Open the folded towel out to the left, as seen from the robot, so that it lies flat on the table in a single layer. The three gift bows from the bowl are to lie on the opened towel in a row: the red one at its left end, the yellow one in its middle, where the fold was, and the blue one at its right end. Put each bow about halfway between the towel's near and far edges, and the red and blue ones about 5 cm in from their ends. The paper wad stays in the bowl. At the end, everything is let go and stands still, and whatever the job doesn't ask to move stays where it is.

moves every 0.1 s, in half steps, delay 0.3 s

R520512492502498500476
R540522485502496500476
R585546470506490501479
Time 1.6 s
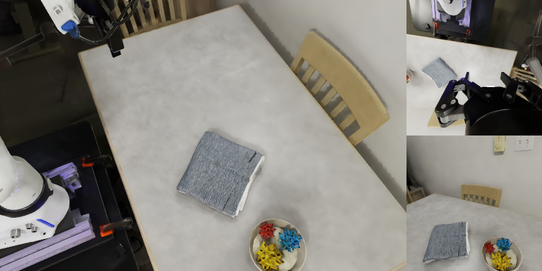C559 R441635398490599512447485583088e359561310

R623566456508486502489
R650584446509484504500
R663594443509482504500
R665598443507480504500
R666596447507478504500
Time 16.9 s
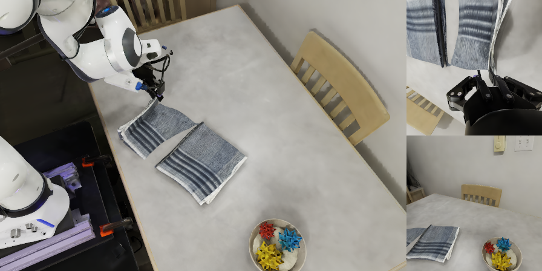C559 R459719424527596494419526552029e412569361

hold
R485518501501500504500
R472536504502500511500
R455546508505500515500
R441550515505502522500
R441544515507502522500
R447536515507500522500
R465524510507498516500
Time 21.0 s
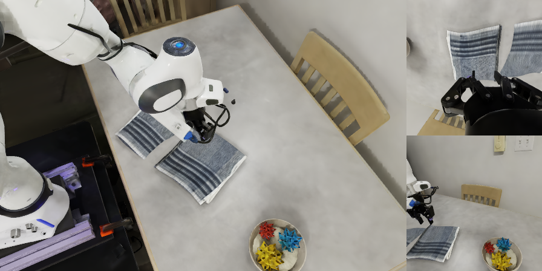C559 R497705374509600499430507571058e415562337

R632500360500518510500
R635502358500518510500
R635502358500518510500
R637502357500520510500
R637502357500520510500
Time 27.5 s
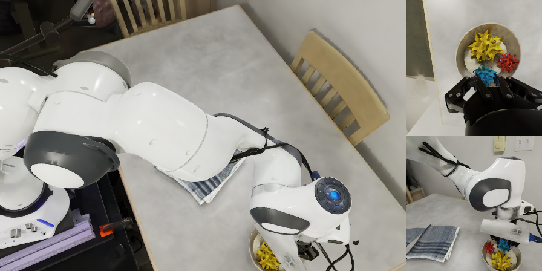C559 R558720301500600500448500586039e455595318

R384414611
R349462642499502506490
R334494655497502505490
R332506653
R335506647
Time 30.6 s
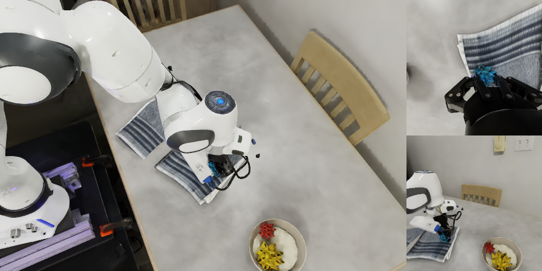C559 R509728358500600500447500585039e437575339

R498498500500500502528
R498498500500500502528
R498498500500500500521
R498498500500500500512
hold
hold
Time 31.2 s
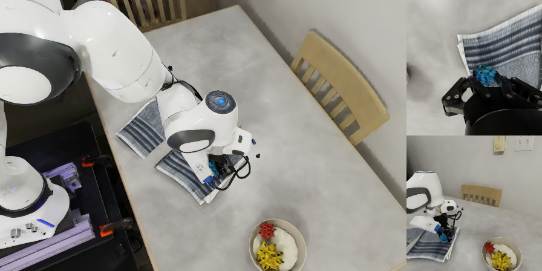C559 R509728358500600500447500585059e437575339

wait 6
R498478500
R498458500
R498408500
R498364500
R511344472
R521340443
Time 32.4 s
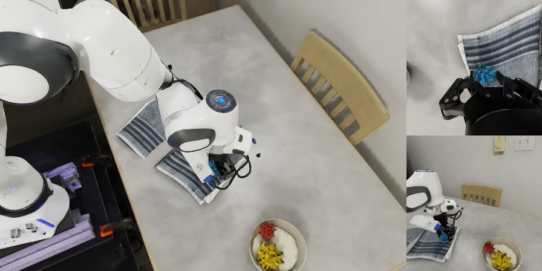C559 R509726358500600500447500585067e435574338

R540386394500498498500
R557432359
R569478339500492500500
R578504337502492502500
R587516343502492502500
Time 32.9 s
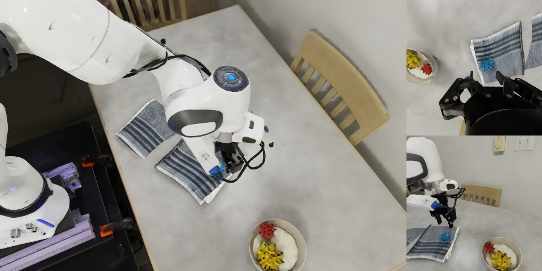C559 R514701349501600500449501586067e422565333

R593522351503492503500
R598524358504492501500
R599524361506494501500
R593524378506494501500
R586522392506494501500
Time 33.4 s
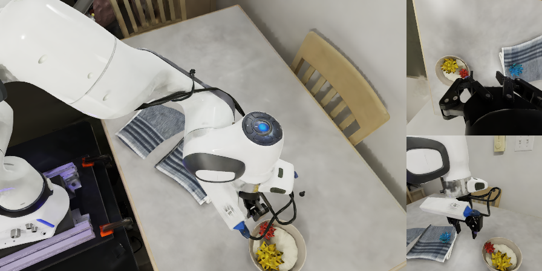C559 R526698316500600498448502585067e427567325

R573520424504494501500
R559518450504494499500
R544516479504494499500
R531514497506494499500
R523512505506494499500
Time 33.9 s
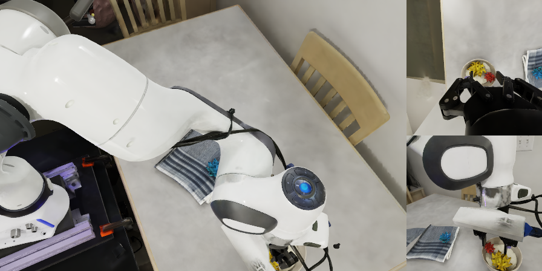C559 R538699292499600498448502585067e437574318

R519510508506494499500
R517510508506494499500
R517510508507494497500
R513510505504496499500
R510508502
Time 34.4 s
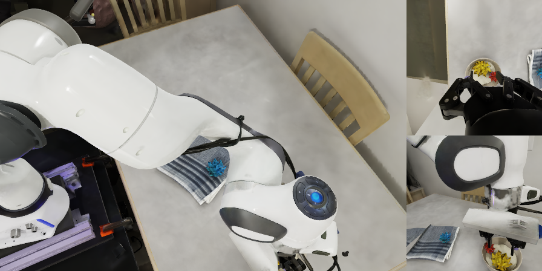C559 R541700290499600498447501585067e440577317

R506506499
hold
hold
R498496500
R496496499
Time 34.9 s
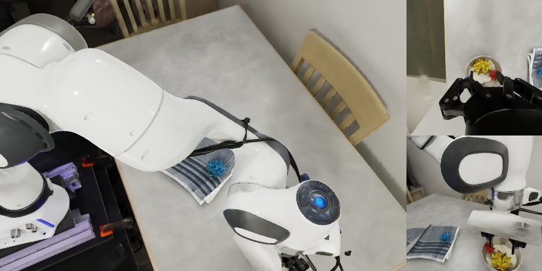C559 R543702291500600500446500584067e442579317

R496496501
R496498501
R498498502
R498498502
R498498502
R498498502
R498520502
R498540502
R498570502
R500596500
R506600499
R508594500
R512570501499498494500
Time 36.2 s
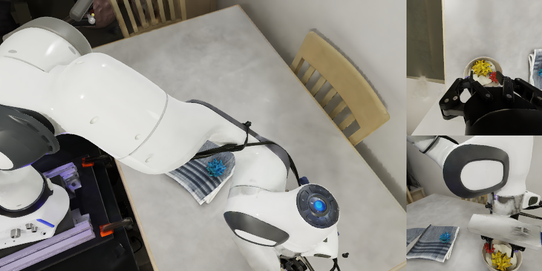C559 R542706290498600500446498584067e443580317

R514550503499498494500
R516528504499498494500
R516514504499500494500
R516508504499500494500
R516508504499500494500
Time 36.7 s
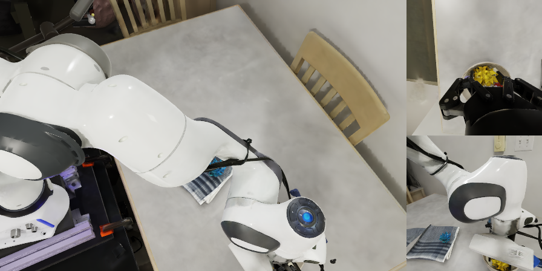C559 R541719290497600500446499584067e448586316

R516508504
R514508503
R512508503
R506508501
R502506500
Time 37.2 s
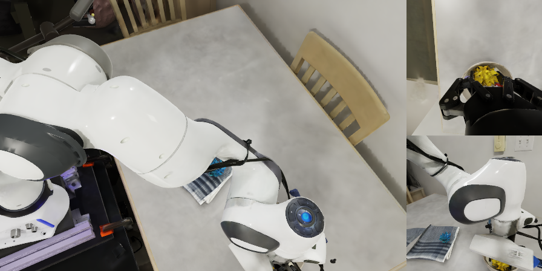C559 R542720290498600500446500584067e449586316

hold
hold
hold
hold
R500498498502500500460
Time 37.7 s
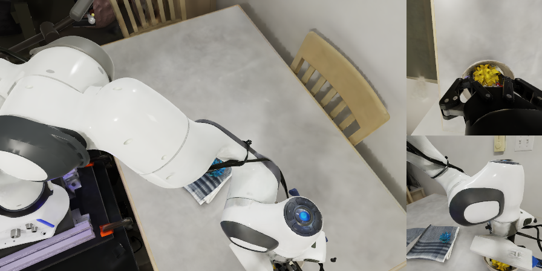C559 R543721291500600499446501584067e449587316

R500498500502500500460
R500498500502500500460
R500498500500500500460
R500498500500498500460
R500498500500498500460
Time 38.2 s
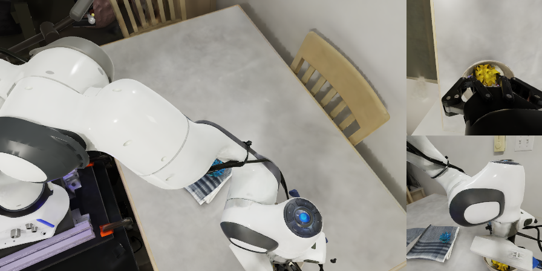C559 R543721290500600500446500584051e449587316

R500498500500498500460
hold
hold
hold
hold
R498476500
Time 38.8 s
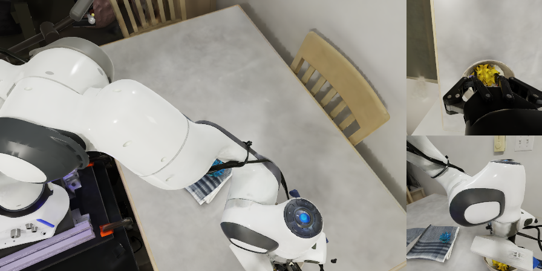C559 R543721290500600500446500584048e449587316

R498454500
R491408510
R479368522
R445382570499496504490
R410414617499492504490
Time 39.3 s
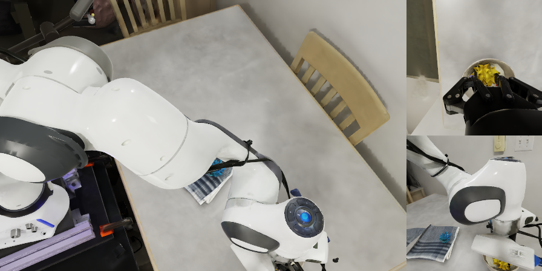C559 R544718290501600500445501584048e448586316

R379460653497480505490
R363490670495470505490
R362504666495464503490
R364506658494460499490
R367502650494460499490
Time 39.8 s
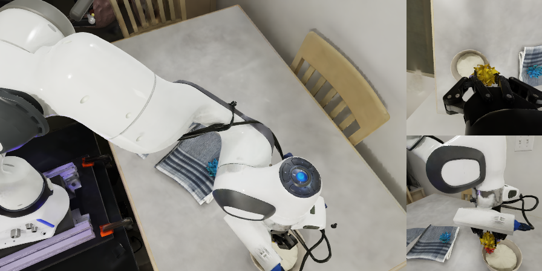C559 R537703307501600502438499579048e437574321

R370500647495458497490
R374498648497458497490
R377498646497456495490
R379500645497456495490
R381502643497454495490
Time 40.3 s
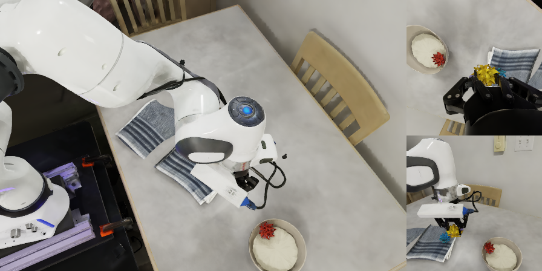C559 R516706340498600502419498559048e426566330

R385506636497460495490
R390510631497466495490
R398524606495480495490
R405538585495492495490
R426560538
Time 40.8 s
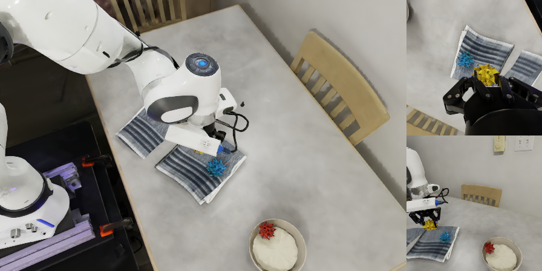C559 R495708371498600502406498533048e418563336

R445578506
R468584487
R483582484
R492566488
R497550495
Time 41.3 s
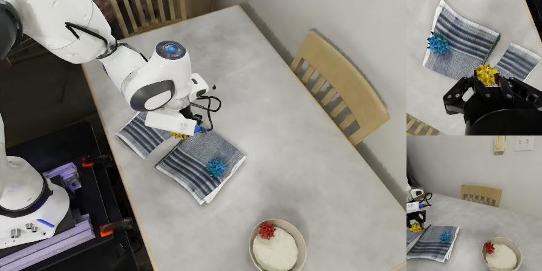C559 R480716385499600500403499525048e417564341

R498534500
R502526502
R503516505
R503512503
R503508503
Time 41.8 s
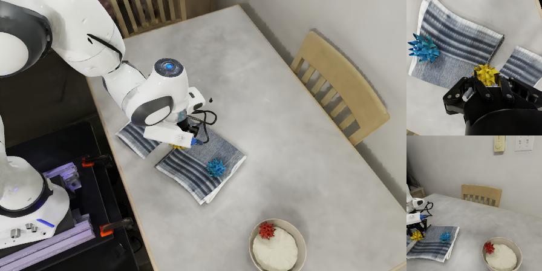C559 R478726382499600500403499526048e424568344

R503506503
R504506501
R502506500
R502506502
R500506502
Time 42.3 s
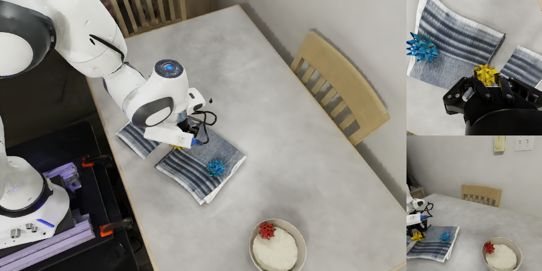C559 R479727383499600500403499526048e425569344

hold
hold
hold
hold
hold
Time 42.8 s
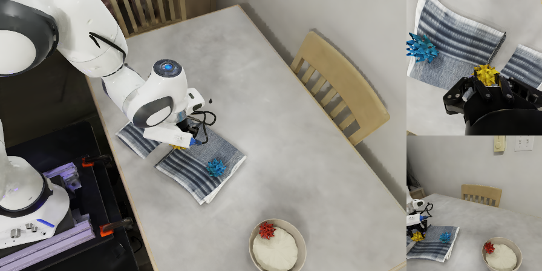C559 R479727383500600500404500527048e426569345

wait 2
R500498500500500500522
R500498500500500500522
R500498500500500500522
R500498500500500500516
R498498500500500500507
R498500500
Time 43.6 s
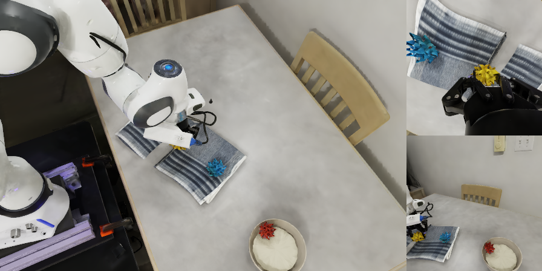C559 R479728383500600500404501528058e426569345

R498500500
R498500500
R498500500
R498500500
R498500500
R498500500
R500478500
R500458500
R517410506
R529366507
R564368463499486504500
R590386418501472504500
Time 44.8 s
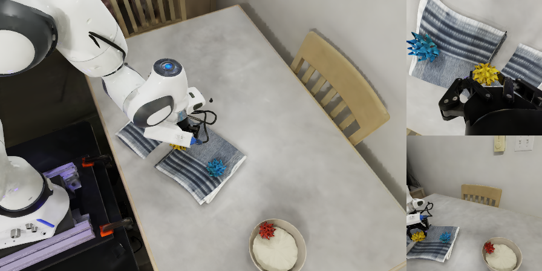C559 R480726383501600500404501528070e424568345

R603426374501462504476
R607458352501458506476
R604480347501456506479
R603488353501454506488
R606492360503454507500
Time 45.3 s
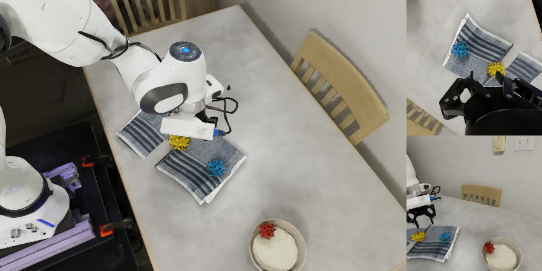C559 R495707373503600499401503517062e416562337

R609496363503454507500
R613496364504454509500
R615498364504454509500
R616500366505454507500
R618500369505454507500
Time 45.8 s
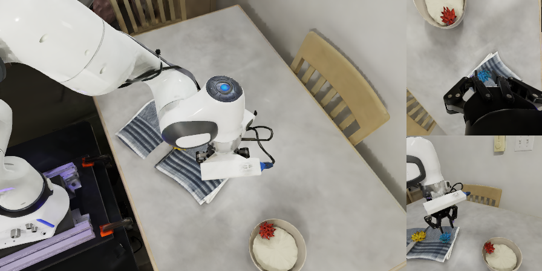C559 R517702339503600498401503487045e423565328

R606502385506460508500
R597504399506466508500
R578506429507476506500
R560506452507484506500
R537506482507490506500
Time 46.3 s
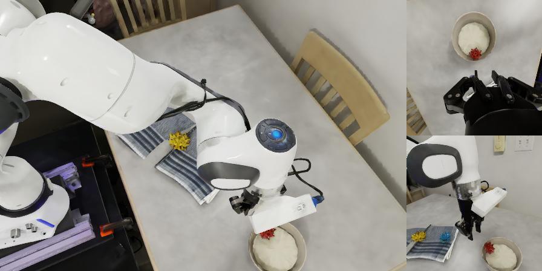C559 R534700315502600497406501466045e432571321

R521506499507494504500
R511504507507494504500
R505504507507494504500
R502502509507496504500
R502502509507496504500
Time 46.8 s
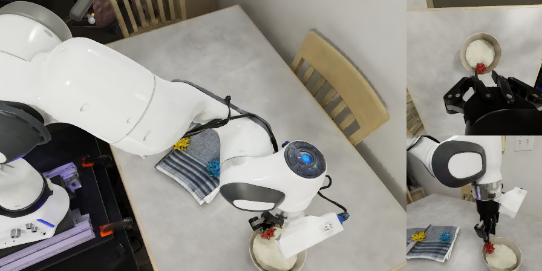C559 R543701306502600496408500460045e439576317

R503502507507496504500
R503502505505498503500
hold
hold
hold
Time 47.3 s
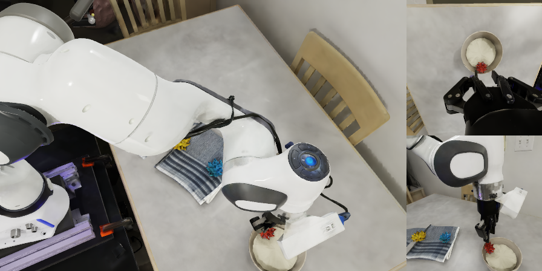C559 R543701306500600499409500458045e439576317

hold
hold
hold
R498520500500498500500
R498542500
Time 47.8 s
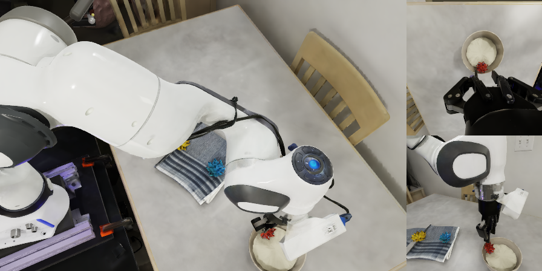C559 R544701307500600500409500458045e440577317

R498572500500494500500
R502594498498492498500
R507594497499494496500
R509586496499496496500
R509560496497498495500
R513540495497498495500
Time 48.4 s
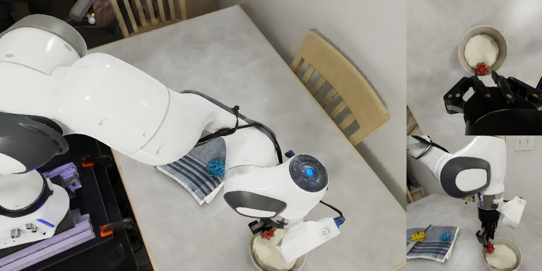C559 R542710307498600501410498456045e443580316

R513518495497498493500
R512508494497498495500
R509502496497498495500
R509502496497498495500
R509502496497498495500
